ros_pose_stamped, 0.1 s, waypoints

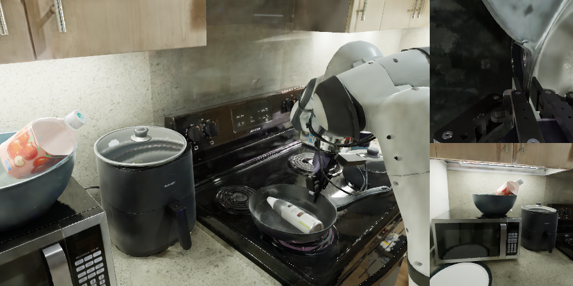R 342 -487 49, 7 25 -96, 28 92 26, 14. Camera 138 440 619, 50 -78 -39, -84 -54 0
pose: {position: {x: 0.3425, y: -0.4873, z: 0.0489}, orientation: {x: 0.144, y: 0.981, z: 0.131, w: 0.018}}
gripper: {position: 0.0140}

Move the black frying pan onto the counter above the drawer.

pose: {position: {x: 0.3431, y: -0.4875, z: 0.0482}, orientation: {x: 0.143, y: 0.981, z: 0.131, w: 0.016}}
gripper: {position: 0.0000}
